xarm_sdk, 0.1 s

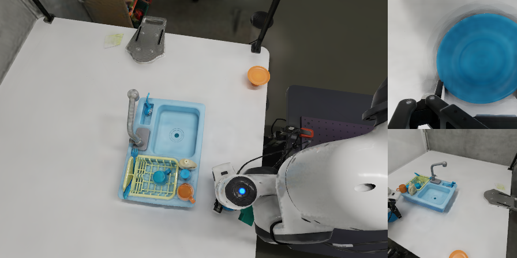R 405 143 0, -1 -1 -100, 34 94 -1, 88. Camera 513 174 829, 5 -31 -95, -99 -15 0
arm.set_servo_cartesian([405.2, 142.9, 0.0, -179.3, -0.3, 160.2])
arm.set_gripper_position(849)

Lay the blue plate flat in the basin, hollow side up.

arm.set_servo_cartesian([405.7, 146.4, 2.7, -179.9, -0.2, 160.3])
arm.set_gripper_position(850)
